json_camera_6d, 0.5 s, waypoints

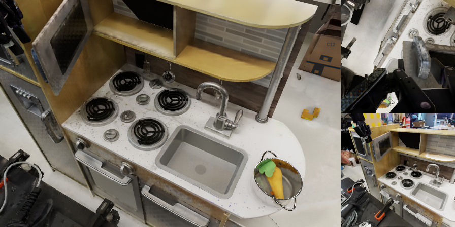R -328 -152 625, 27 66 70, -1 -73 68, 43. Camera 832, 0 -65 -76
{"arm": {"position": [-0.328, -0.152, 0.625], "rotation": [-0.962, 0.195, 0.191, -0.012, -0.730, 0.684], "gripper": 0.043}}

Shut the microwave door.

{"arm": {"position": [-0.331, -0.166, 0.637], "rotation": [-0.960, 0.203, 0.191, -0.030, -0.755, 0.655], "gripper": 0.044}}
